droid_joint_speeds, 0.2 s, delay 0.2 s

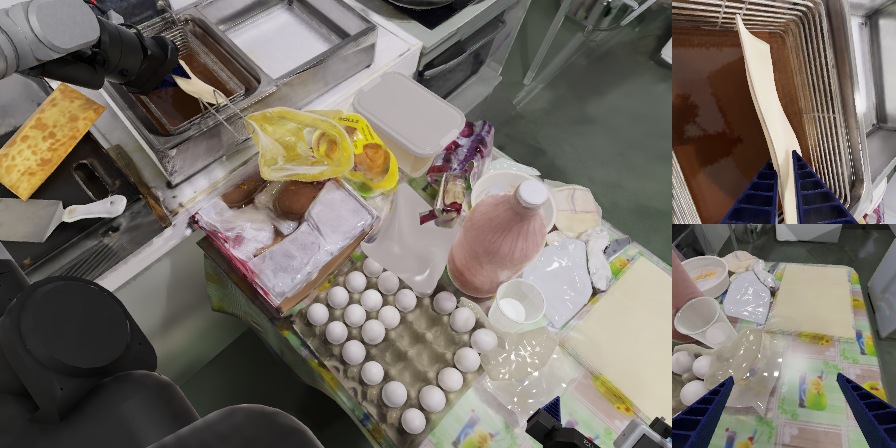R joints -11 -8 -8 -138 -15 88 -92, 438 -226 169, 80 12 -59, 13 -99 -1, 103. L joints 134 108 105 -69 -30 -30 -119, 387 687 225, 60 22 -77, 80 -24 55, 15. Camera 153 -3 821, 33 35 -88, 73 -69 0

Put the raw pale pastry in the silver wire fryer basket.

[0.00, 0.00, 0.00, 0.00, 0.00, 0.00, 0.00, 0.00, 0.00, -0.01, 0.01, 0.01, -0.03, -0.02, 0.00, 0.87]
